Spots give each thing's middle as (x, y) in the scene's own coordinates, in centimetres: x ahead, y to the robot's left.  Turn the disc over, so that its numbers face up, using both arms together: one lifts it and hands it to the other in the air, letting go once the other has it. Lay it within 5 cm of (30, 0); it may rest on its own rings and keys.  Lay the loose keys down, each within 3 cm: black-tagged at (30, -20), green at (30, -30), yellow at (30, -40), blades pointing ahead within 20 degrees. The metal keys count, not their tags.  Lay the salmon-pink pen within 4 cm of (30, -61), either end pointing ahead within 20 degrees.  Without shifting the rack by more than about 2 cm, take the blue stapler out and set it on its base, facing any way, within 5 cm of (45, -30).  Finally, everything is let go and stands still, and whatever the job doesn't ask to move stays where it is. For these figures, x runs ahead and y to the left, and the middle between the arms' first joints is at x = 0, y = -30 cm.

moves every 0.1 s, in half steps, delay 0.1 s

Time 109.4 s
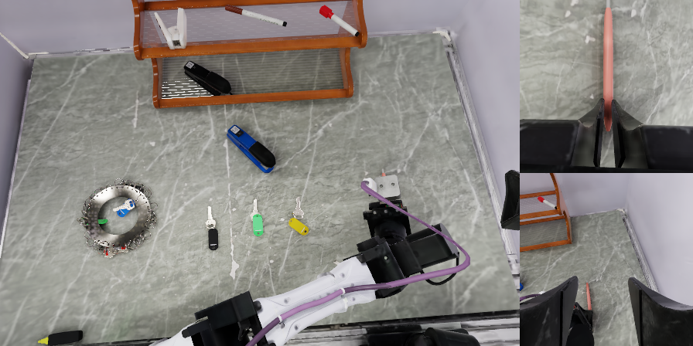C571 R587600282514521597599500485062 L572684285528564571590457503017

L494508498
L492508498
L492508498
L494508498
L494508498
L494508498
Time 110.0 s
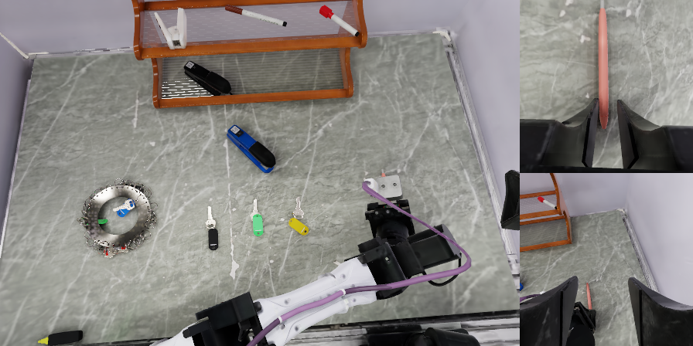C571 R587600282514521597599500485062 L573683284529564571590457502025

L494508498
L494508500
L496506500
L496506500
L498504500
L498504500
L498504500
L498504500
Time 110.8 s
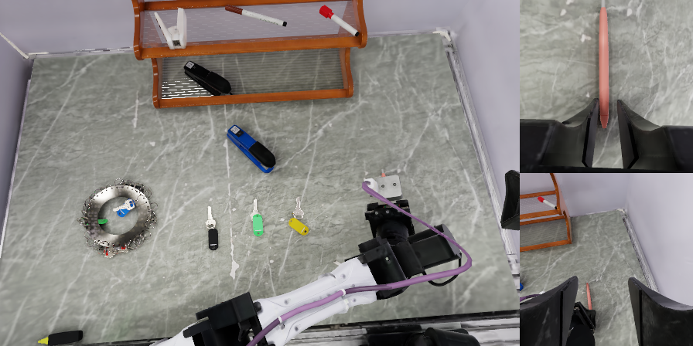C571 R587600282514521597599500485062 L573683284529564571590457503025

L498504500
L498504500
L498504500
L498504500
L498504500
L496502500
L496502500
L494498498
L492494496
L490488494
L486482491
L484478491
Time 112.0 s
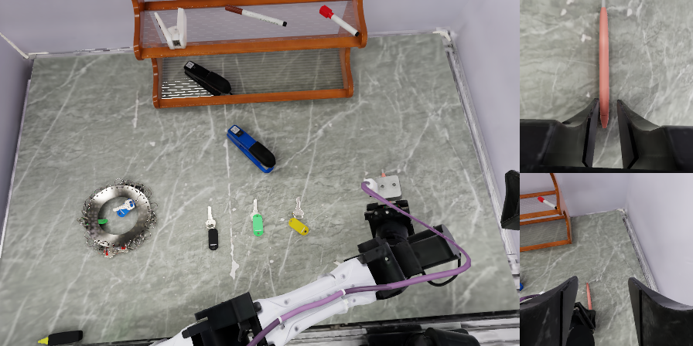C571 R587600282514521597599500485062 L572683284529564571590456503025

L480472489
L481464487
L481458487
L481444485
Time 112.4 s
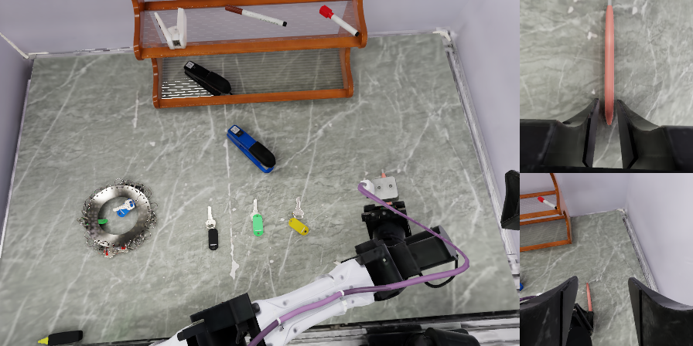C571 R587600282514521597599500485062 L570684283528565570590457504025

L479432483
L473412479504504498500
L471392479506504496500
L461374478512510499500
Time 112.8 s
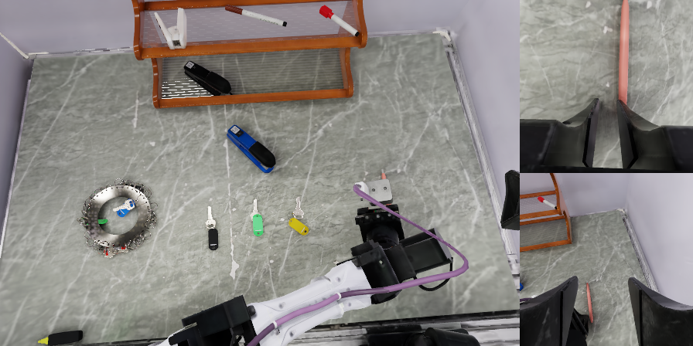C571 R587600282514521597599500485062 L565684280524569568593463505024

L459356484518516499500
L444336491526528501510
L440320499534538502510
L432318507540546504514
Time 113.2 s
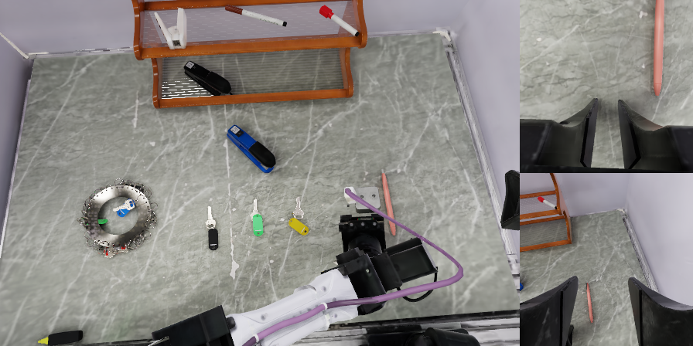C571 R587600282514521597599500485062 L551680274519573565597477497031

L431322513544552506507
L427334521546554510512
L421342526545554512507
L417348528545554514512
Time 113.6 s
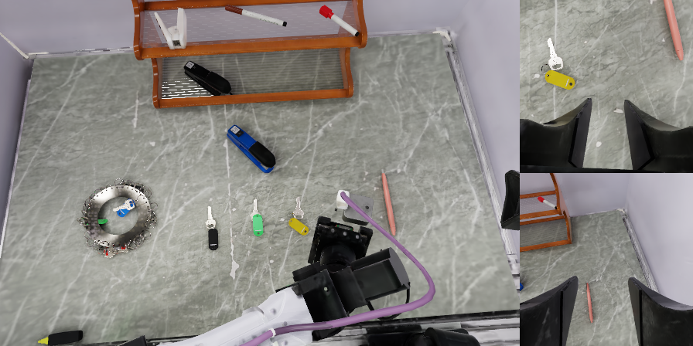C571 R587600282514521597599500485062 L535668270525571565595494470045

L415350524545554514507
L409354524546546508512
L399362521544538504507
L383374523540518494511
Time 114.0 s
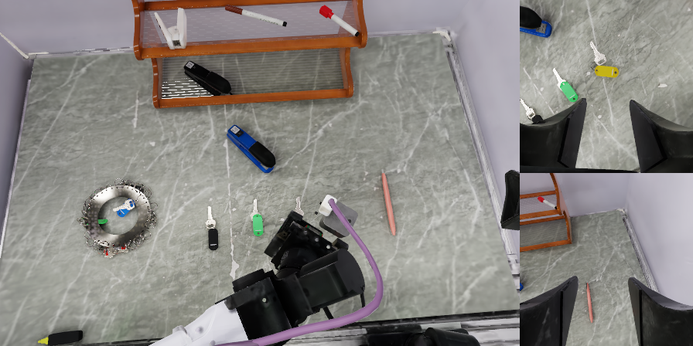C571 R587600282514521597599500485062 L517658270531569565584513447058

L373382524537502486507
L361392523535482474511
L353400525534470468507
L343406525532460463511
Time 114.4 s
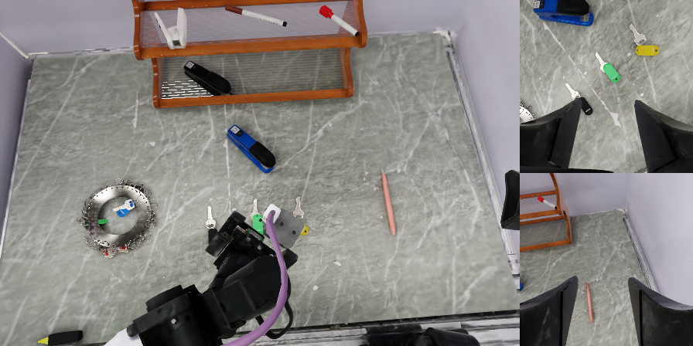C571 R587600282514521597599500485062 L493651269530565570582520446070

L337410526532454461507
L333416524530450463510
L329424518528450465506
L347432515526456467508
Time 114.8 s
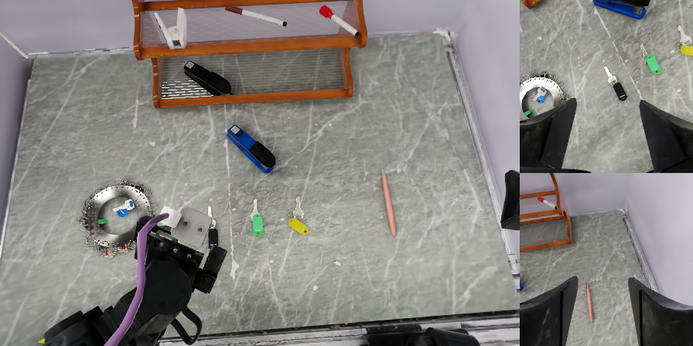C571 R587600282514521597599500485062 L466645270521556580593513466082

L367442510523462471505
L412450508519476477505
L444456507519486483500
L478460509517498489500
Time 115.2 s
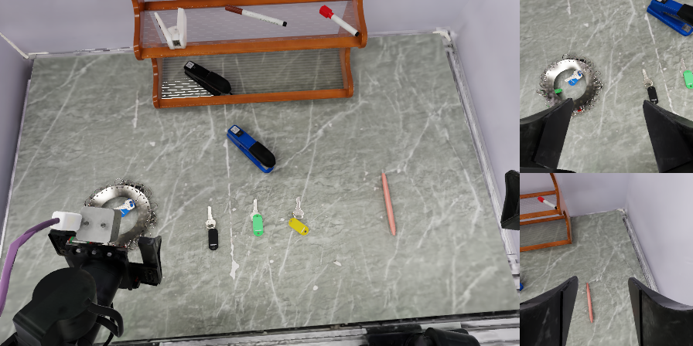C571 R587600282514521597599500485062 L445641270507551586599504489089

L494460510518502491500
L501454512520502493500
L501452514522500493500
L499450514524498493500
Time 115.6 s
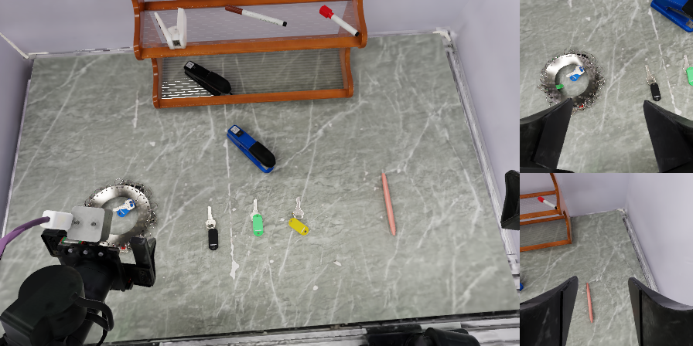C571 R587600282514521597599500485062 L443642270508553584599503489089

L499450516524498493500
L499452516522498493500
L503460516518498493500
L503472516514498495500
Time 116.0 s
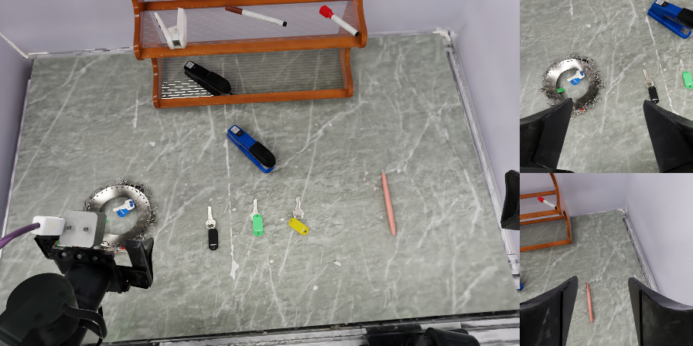C571 R587600282514521597599500485062 L443639270509549587599502488089

L501480512510498496500
L500486508506498498500
L498492504
L496498502
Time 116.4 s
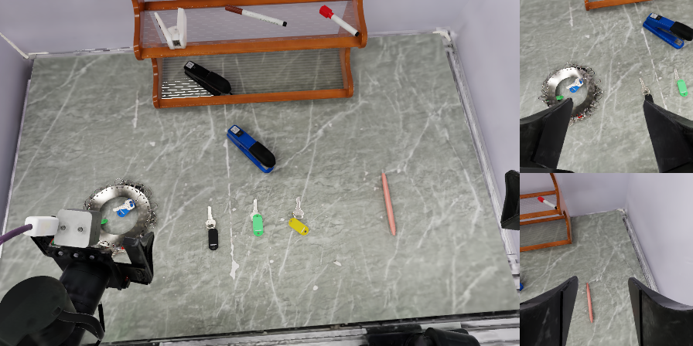C571 R587600282514521597599500485062 L444637271511544589599500488089

L496498500
L496500500
hold
hold
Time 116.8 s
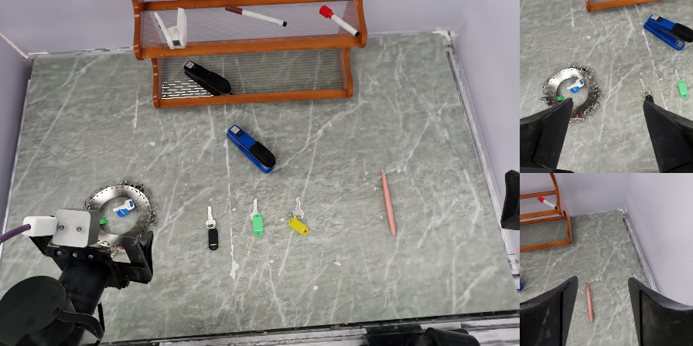C571 R587600282514521597599500485062 L443636272510544589599500489089

hold
hold
hold
hold
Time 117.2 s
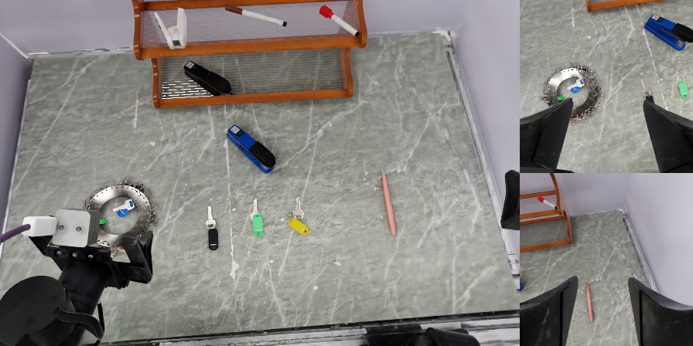C571 R587600282514521597599500485062 L443636272510544589599500489089

hold
hold
hold
hold
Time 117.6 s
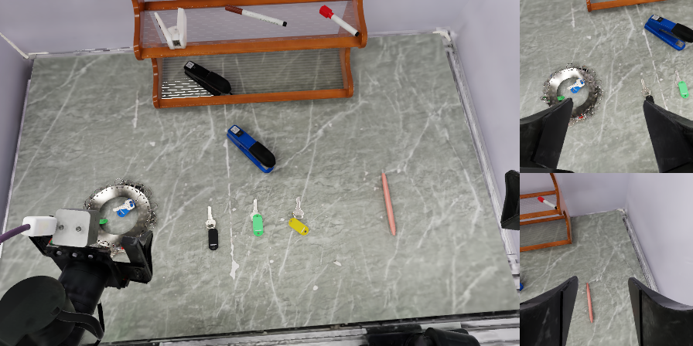C571 R587600282514521597599500485062 L443636272510544589599500489089

hold
hold
hold
hold
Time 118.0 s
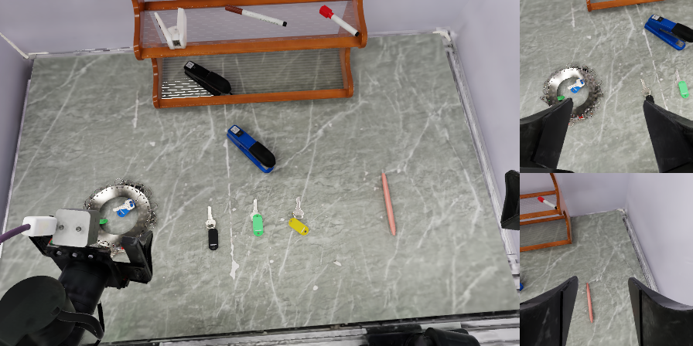C571 R587600282514521597599500485062 L443636272510544589599500489089

done
